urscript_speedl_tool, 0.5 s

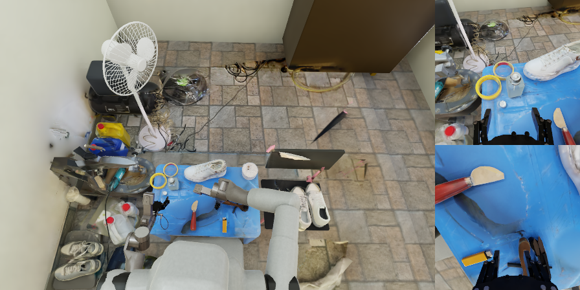R 24 1322 296, -1 100 0, 37 0 93, 42. L -285 1216 299, 12 58 81, 99 -1 -14, 70. Camera 1410, 1 89 45, 100 -1 0

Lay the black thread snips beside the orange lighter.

speedl(in_tool([-0.060, 0.081, -0.018, 0.01, -0.10, -0.37]), a=5) # right
rq_move(103) # right
speedl(in_tool([0.000, 0.000, 0.000, 0.00, 0.00, 0.00]), a=5) # left
rq_move(0) # left
